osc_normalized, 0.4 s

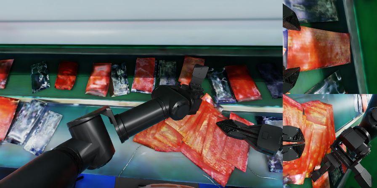R 255 -210 117, 39 75 -54, 89 -46 0, 0. L 477 -136 6, 65 -20 -73, -28 -96 1, 78. Camera 153 53 645, 38 8 -92, 6 -100 -6

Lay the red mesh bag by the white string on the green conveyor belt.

[0.000, 0.000, 0.000, 0.000, 0.000, 0.000, 1.00, 0.001, -0.001, 0.000, 0.003, 0.001, 0.003, 0.06]
